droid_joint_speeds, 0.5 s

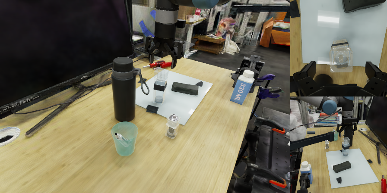R joints -192 -73 98 -115 -90 74, 593 14 182, 0 0 -100, -100 -7 0, 85. Camera 303 581 450, 45 -70 -56, -83 -56 4

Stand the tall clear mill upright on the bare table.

[0.00, 0.03, 0.05, -0.09, 0.00, -0.01, 0.00]
